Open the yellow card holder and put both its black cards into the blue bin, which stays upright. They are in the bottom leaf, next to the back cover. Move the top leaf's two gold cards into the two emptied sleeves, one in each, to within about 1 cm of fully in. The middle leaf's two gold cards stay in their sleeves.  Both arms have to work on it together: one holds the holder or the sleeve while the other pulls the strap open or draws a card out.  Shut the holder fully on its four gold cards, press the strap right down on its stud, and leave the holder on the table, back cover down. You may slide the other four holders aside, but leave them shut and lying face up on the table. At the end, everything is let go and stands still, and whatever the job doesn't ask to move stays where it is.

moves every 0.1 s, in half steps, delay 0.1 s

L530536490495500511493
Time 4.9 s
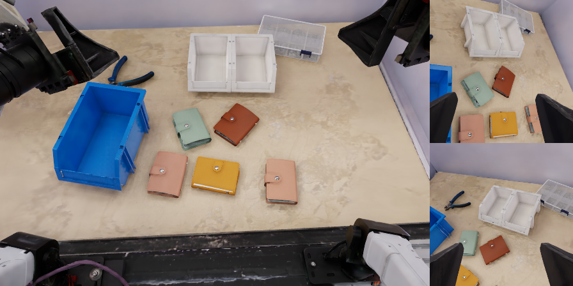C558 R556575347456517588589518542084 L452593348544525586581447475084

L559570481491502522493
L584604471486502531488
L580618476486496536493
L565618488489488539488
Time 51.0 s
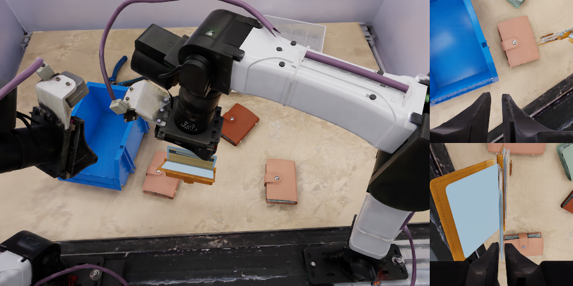C558 R497626322474596505518499598006 L444623321544566561584495446012

R534458551480532544495 L508392547574582540500
R513482531463546537495 L523400548586574535500
R503500520451554534495 L529402553595562529500
R503500517444564534495 L539402560605554523500
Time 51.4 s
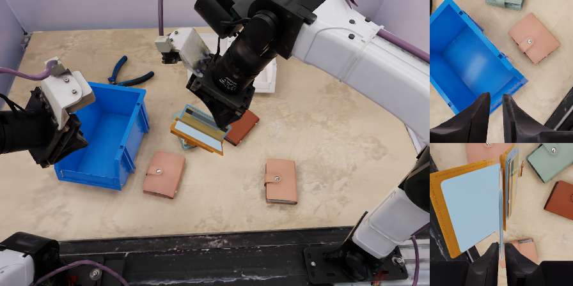C558 R503619334454588508534509594006 L443617325552564557557524422012

R505496521444570534495 L549404568612550519500
R502488519443572536495 L555400573613546515500
R502482519444572539495 L556394580617542513500
R502474519446572540495 L554388579618540511500
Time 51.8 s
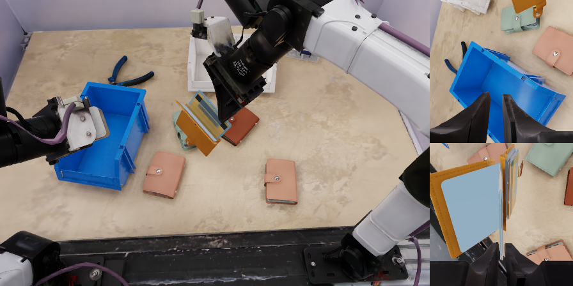C558 R504622339444583505560536571006 L449615331561549562531558425012

R503470520448574541495 L556378576621542510500
R502476530451560556495 L559366569623544509500
R502482539455548569495 L560362562623546509500
R504488549460534583495 L564370560620544507500
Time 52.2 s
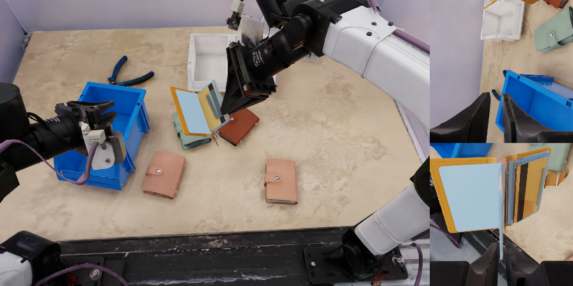C558 R506623344433573510571561536006 L456614340570531564510585448012

R499484558467526591495 L567376554614542506500
R491478556474516599495 L576390557592530500500
R491472554478508604495 L588402556575518494500
R492470550481502603495 L597412556560510488500
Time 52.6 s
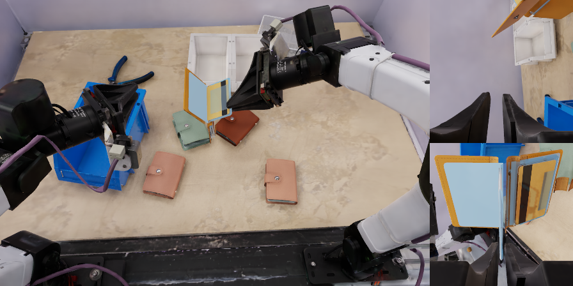C558 R508629352413546515548587508006 L466614349580519556494597475012

R499472551483498599495 L597422561548502484500
R504468536489496578495 L554406552546494481500
R510466521495494558495 L522384540543490477500
R512466506499494542495 L499360529545490474500
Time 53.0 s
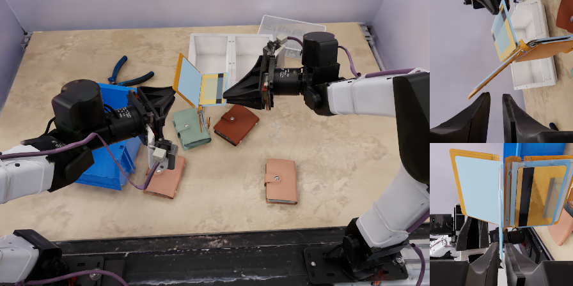C558 R506630359403516517516599498006 L481623355583521551488597480012

R513464500502492528495 L495360522542492474500
R510464498506494514495 L496370521537494476500
R509474500505496507495 L495378518535496480500
R509490505 L498390513532498481500
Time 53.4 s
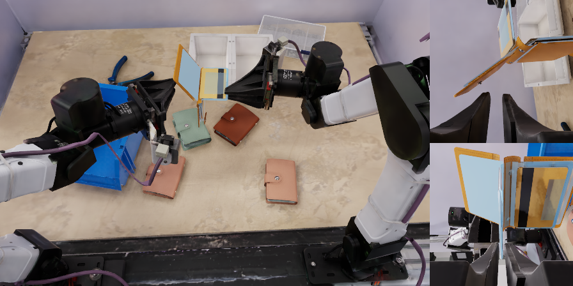C558 R506626359401502514502600499006 L481617357583515554492599486012

R509498509 L497420505523498485500
R507500508 L495456504514498491500
R504502509 L496482503506498496500
R501502507 L498494504
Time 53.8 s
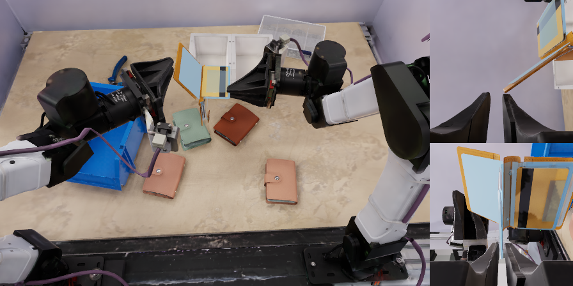C558 R507625359401500514500600499006 L481606357583502556499600498012

R499502506
R499502506
R499502506 L500504500
R500502504 L500506500
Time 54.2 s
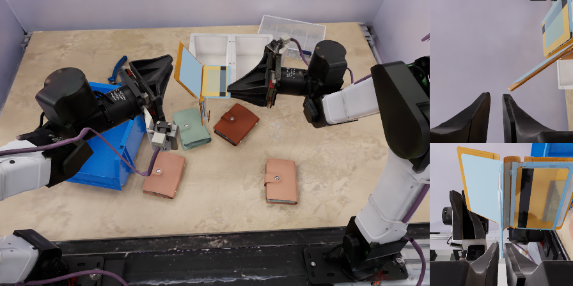C558 R507625359401501514500600499006 L481605357583501556499600499012

L500506500
L500504500
L500506500
L500504500
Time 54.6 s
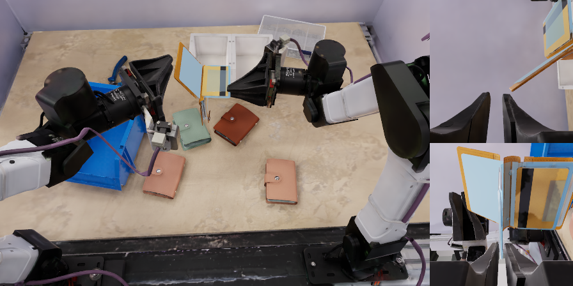C558 R508625360401501514501600498006 L481605357583501556499600499012

L500504500
L500504500
L500504500
L500504500
L500504500
L500504500
L518510500
L533514501
L540522500
L541522499
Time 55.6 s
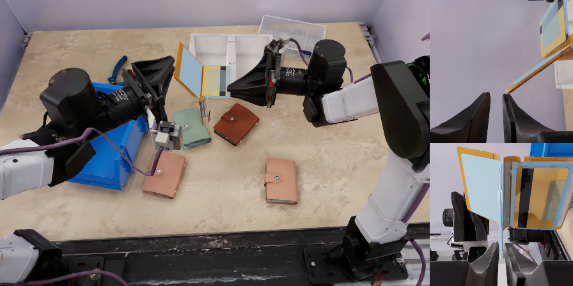C558 R508625360401501514501600498006 L483607358582503557498600498012

L525510499
R497498496 L519520498
R497496496 L515530497
R497496496 L516538495
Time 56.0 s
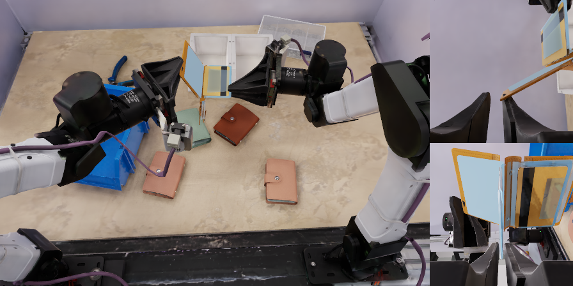C558 R508625360401501515501600498006 L486607358582500557500600500012

R499496497 L513540493495504502500
R499498497 L512546490492504503500
R499496497 L510552489491504504500
R499498497 L510554489492504503500
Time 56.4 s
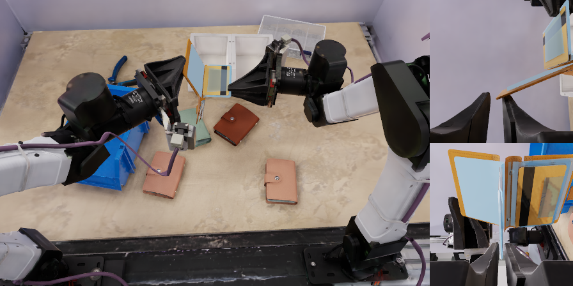C558 R508625361401501515501600498006 L487608359582499557500600501012

L511548488495502502500
L509536487
L507534486
L506534488495504502500
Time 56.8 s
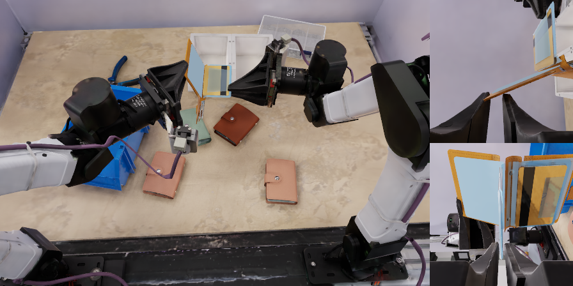C558 R508625360401501515501600498006 L488610359582499557500600501013

L506534488492504503500
L506534488492504503500
L505534489492504503500
L505532491491504504500
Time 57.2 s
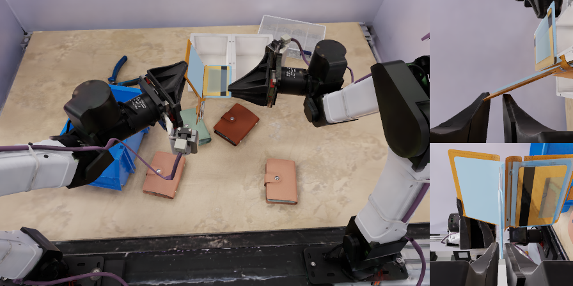C558 R508625360401501514501600498006 L488610359581498558501600502013

L505532494491504504500
L505530494490504506500
L505530494490504506500
L505526496491502504500
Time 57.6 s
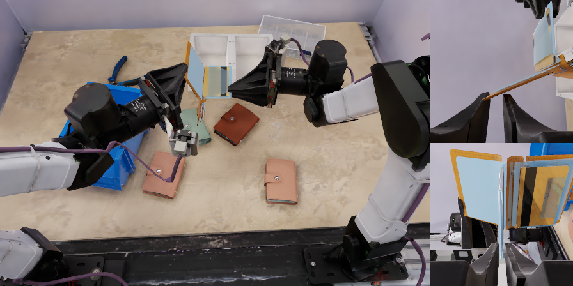C558 R508625360401501514501600498006 L488611358582497558502600503013

L505526496491502504500
L504522497491502504500
L504520497493502505500
L504516497494502504500
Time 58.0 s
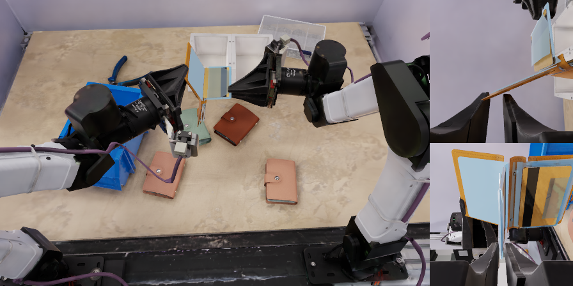C558 R508625360401501513501600498006 L488612358582498558501600502013

L504514497495502502500
L501510498
L501508498
L501506498
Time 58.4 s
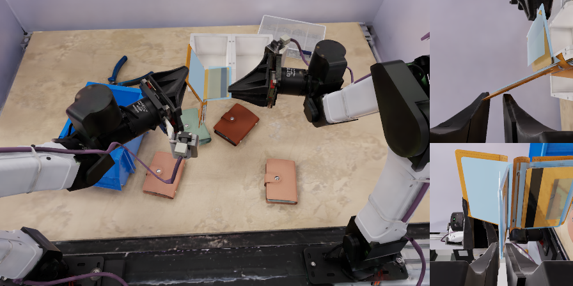C558 R508626360401501513501600498006 L488613358582499557501600500014

L501506498
L501504498
L501504498
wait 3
L494490499
L489480499
L478472500
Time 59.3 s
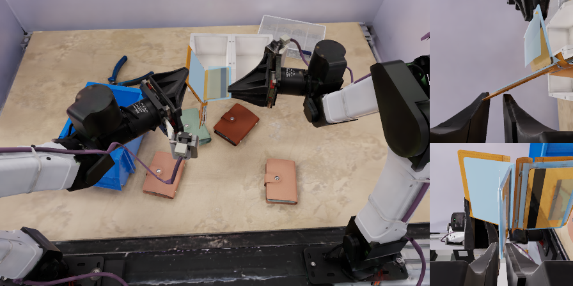C558 R508626360401501514501600498006 L488614358582500557500600499014

L469460500
L459452501
L457446500509502496500
L463438501514500494500
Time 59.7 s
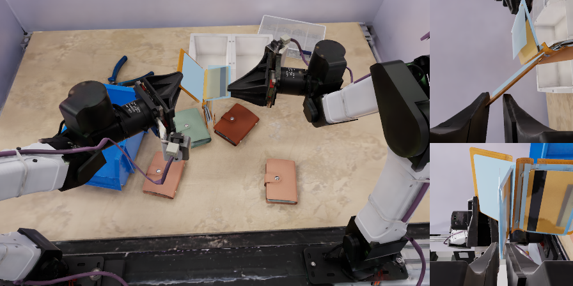C558 R508625360401501515501600498007 L484616357582509556496599491014

R501500494 L469418504520500501500
R502502492 L473394509528498507500
R502502492 L477370515533498519487
R502502492 L482358522539496511487
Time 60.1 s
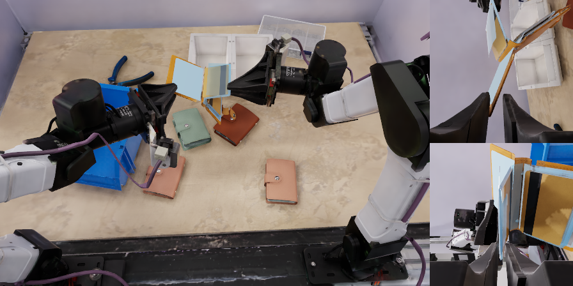C558 R508625361401501516500600499007 L481621355583521551487597481011

R502502492 L484356523541496517492
R502504492 L486368522543494508493
R501504494 L487368525542494501493
R501502494 L486372527544492493493
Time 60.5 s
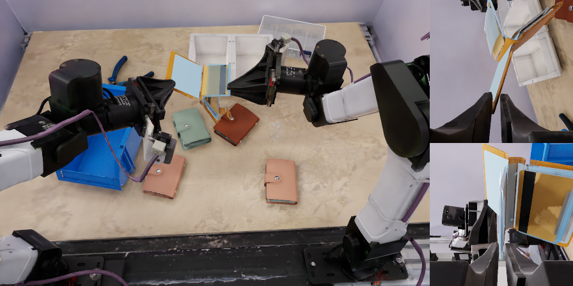C558 R508625361401501516500600498006 L481618355581532548474595480008

R502502496 L485372528545490487494
R502502496 L487368529546490485494
L488366532547490483494
L491368531547490483494
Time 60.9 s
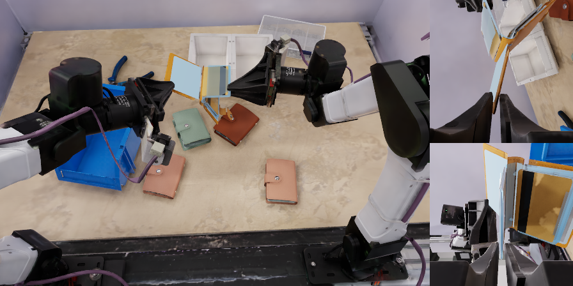C558 R508625360401501515501600497006 L480618354581535548471594481007

R499504497 L493380530542492483494
R499508497 L497394528538494483494
R496510495 L499408524533496483494
R495512493 L500418522531496484494
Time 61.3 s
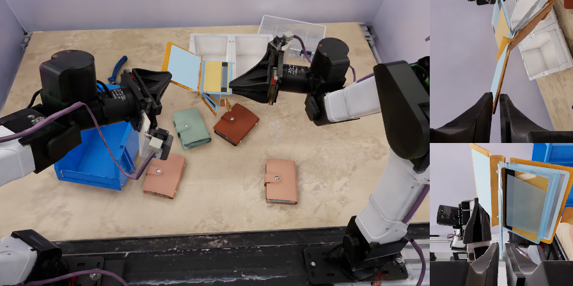C558 R508624361401500516500600500006 L480612355580532550471595486007

R496512494 L498420521529496483495
R496512494494496499495 L499424520529496483495
R496512494494496499495 L502424519529496483495
R497512492494496499495 L502426519528496485495
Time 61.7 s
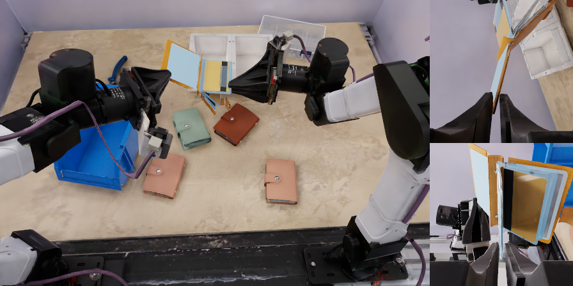C558 R508623361401500517500600500006 L479611355580531551472595487007

R497514492494496499495 L503428517526496484495
R498516490494496499495 L501432516525496486495
R498516490494496499495 L502436514523496485494
R498518490492496498495 L503442513522496487494
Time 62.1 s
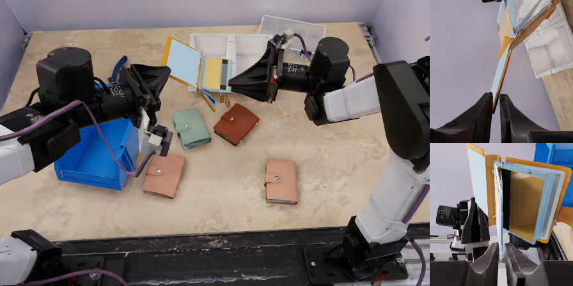C558 R508623362401499517500600501006 L479610356581529552473596489007

R498520490490494497495 L501446512519498489494
R499522488490494497495 L502452510516498490494
R500526487488494496495 L503456508516498490494
R500528487488494496495 L502460505514498491494
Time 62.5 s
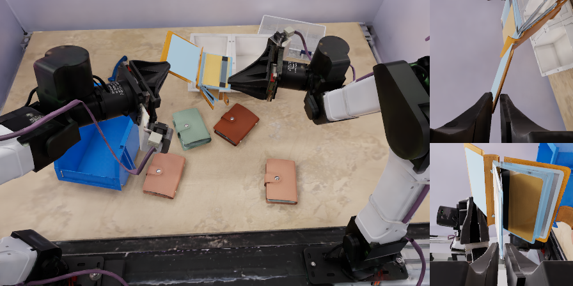C558 R508621362402498518499600503006 L479608357581526553474596492007

R501528485488494496495 L502460505514498491494
R501530485488494496495 L502462505514500491494
R501530485488494496495 L502462505514500491494
R501530485489494495495 L502464505514500491494
R501530485489494495495 L502464505514500491494
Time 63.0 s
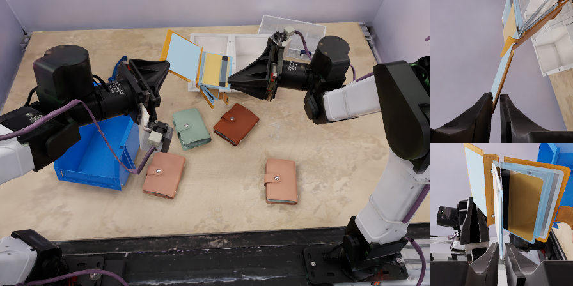C558 R508621362402498518498600503006 L479607357580526554475596492007

R501530485489494495495 L502464505513500493494
R501532485488492494495 L503466504513500493494
R501536485487492495495 L502468505513500493494
R501536485487492495495 L503472504513500493494
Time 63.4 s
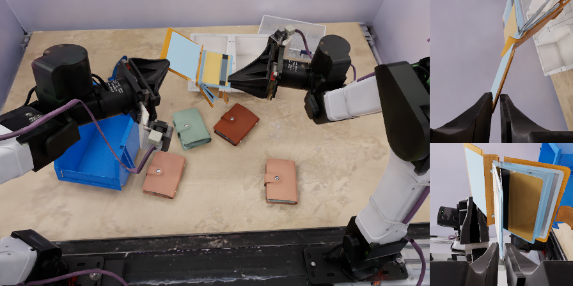C558 R508620362402498518498600504006 L479606357581525554475597492007

R501538485487492495495 L503472504512500495494
R501538485487492495495 L503472504512500495494
R501538485487492495495 L502480505511500492494
R503538486487492495495 L502488505512500490494
R501538485487492495495 L502498505512500490494
R501540485488492494495 L503506504511500488494
R503540486486492493495 L501520503510500489493
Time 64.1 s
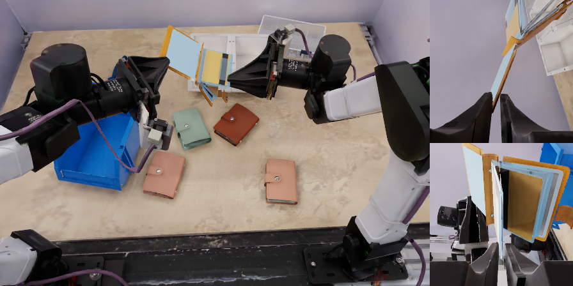C558 R508620362402497518498600505006 L479605357581522554477597494008

R503542486485492494495 L501528503507500490493
R503540486485492494494 L501528503506500492493
R503540486485492494494 L501532503504502493493
R503540486485492494495 L502538501503502495493
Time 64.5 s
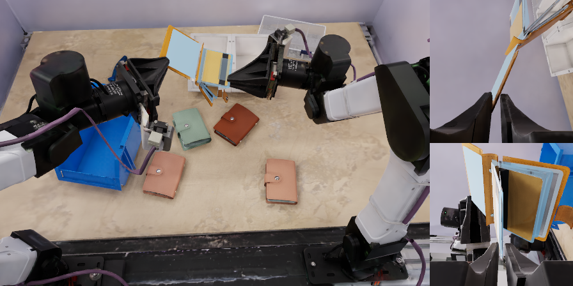C558 R508620362402497518498600505006 L479605357581517556481598496008

R503540486485492494495 L502542501
R503540486485492494495 L504546502
R503540486485492494495 L504552502499502497493
R503540486485492494495 L504556502
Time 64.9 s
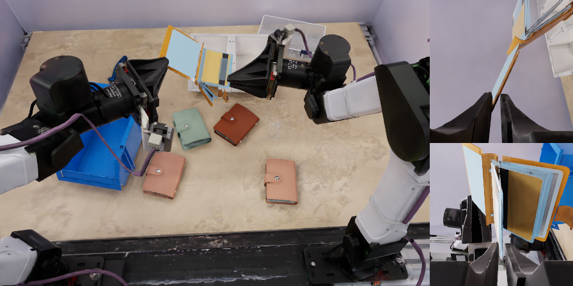C558 R507620362402497518498600505006 L479605357582514556484599498008

R503540486485492494495 L504556502
R504540484485492494495 L503556499495502502493
R504540484485492494495 L504556497494504504493
R502540483485490494494 L504556497494504504493
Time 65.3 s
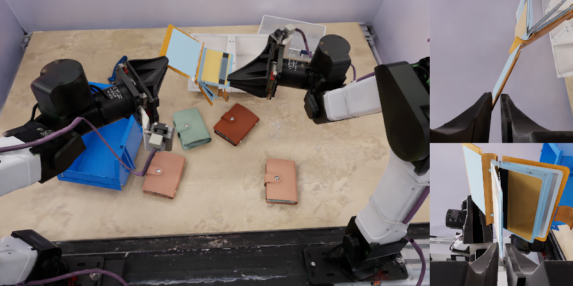C558 R507620362402497519498600505006 L479605358582510557487599501008

R504540484485492494494 L504556497493504505493
R502540483485490494494 L504556497493504505493
R502540483485490494494 L504554497491502504493
R503538481485490494494 L505552496490502506493
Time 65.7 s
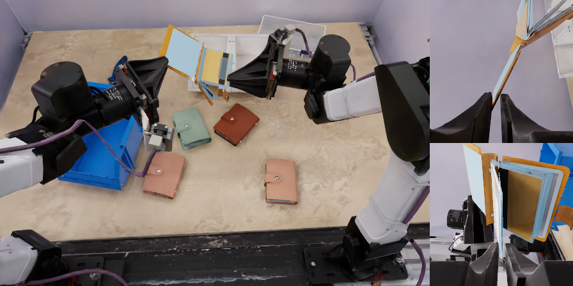C558 R507620363402497519498600505006 L479606358582508557488599502008

R503538481485490494494 L505548496487502507493
R503534481485490494494 L505542494487502507493
R502524483488490496494 L505534494490502506493
R503514486492492498494 L504524493491502504493
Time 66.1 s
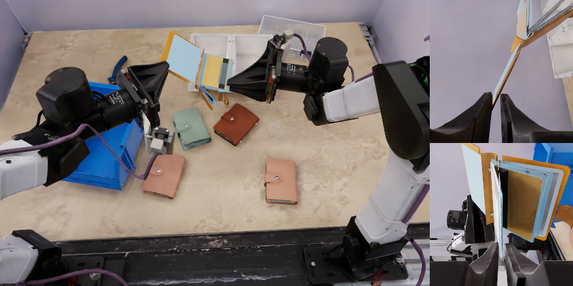C558 R508624362402500518500600501006 L479610358582510557488599501008

R504506488496494500494 L503516495494502504493
R502502492 L502512496495502504493
R500498496 L501508498
R501494498 L501506498
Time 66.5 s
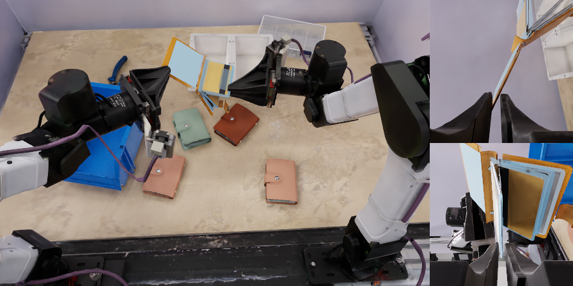C558 R508626360401501516501600498006 L479612357582512556486599499008

R500492500
R500492500
R499492502
R498492504
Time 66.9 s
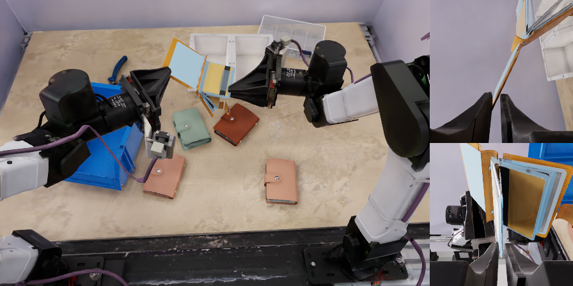C558 R508626360401502514501600497006 L479612357582512555486599498008

R498492504
R498492504
R498492504
R498492504
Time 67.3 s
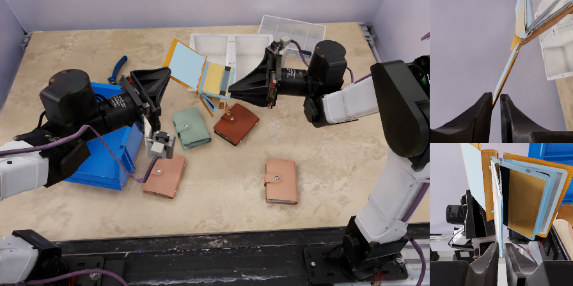C558 R508626360401501514501600497006 L479612357582513555485599499008

R498494504
R498494504
R498496504
R498496504
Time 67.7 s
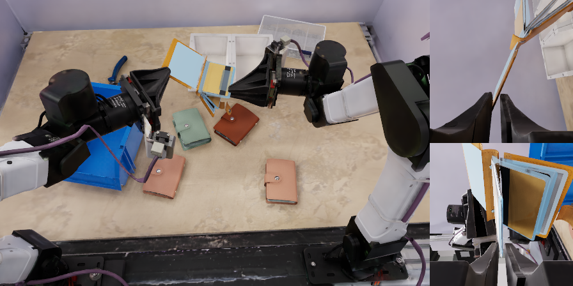C558 R508626360401501514501600497006 L479612357582513556485599499008

R498496504
R498496504
R500496504 L503498499498502499514
R500496504 L503498499498502499505
R500498504 L503498499498502499514
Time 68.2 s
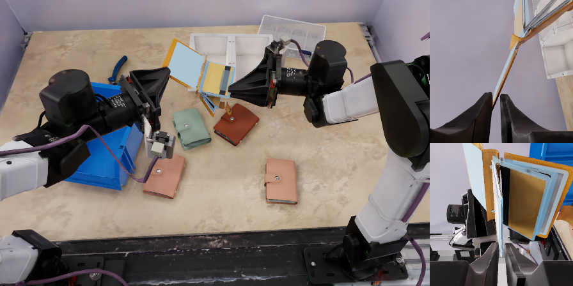C558 R508625359401501513501600497006 L479611358581513557485599499012

R503496513503506499495 L505506496496504500506
R504496518503510499495 L503512495495504502515
R504496518502510501495 L498510495495504502509
R503496515502508501495 L485504494495504506506
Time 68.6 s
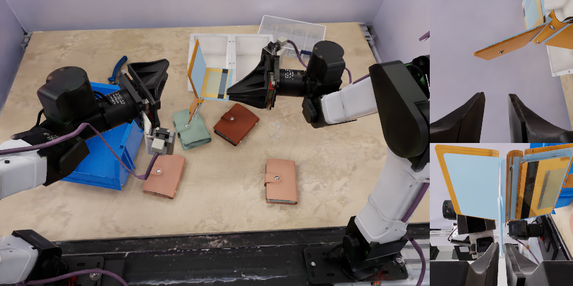C558 R507626358401501511501600498006 L479610358581511558486599500027

R504496513500508500495 L471498494494504508500
R502496510 L474484493494504515496
R503496508 L488480492493506519500
R503496504 L504478488490508524491
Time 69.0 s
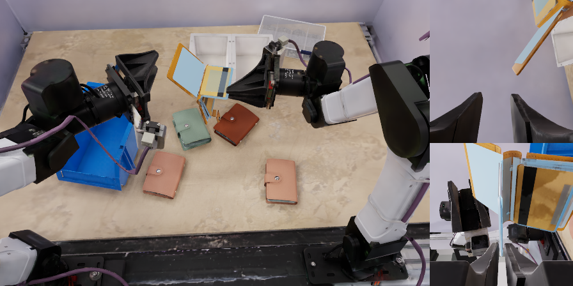C558 R507626359401501513501600498006 L474606359579511560485599502029

R504496502 L508488488486508527494
R502496501 L508512488485508524500
L506534488484506519500
L505548489484504514500
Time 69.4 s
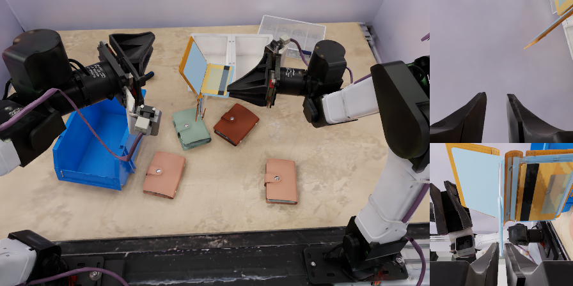C558 R507625360401501514501600498006 L474595359579516559477597504021

L505546491486504511500
L506534492489504508500
L506530492492504507500
L506524492493504505500
